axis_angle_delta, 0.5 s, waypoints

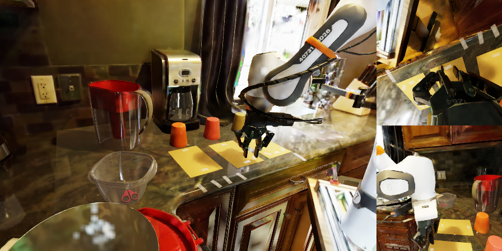R 341 -124 41, -1 1 -100, 91 42 0, 32. Camera 326 593 416, 31 -87 -37, -94 -35 4

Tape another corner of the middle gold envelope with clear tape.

position: 1.2 8.6 -0.8; rotation: -0.01 -0.01 1.00 32.4; gripper: 3.1
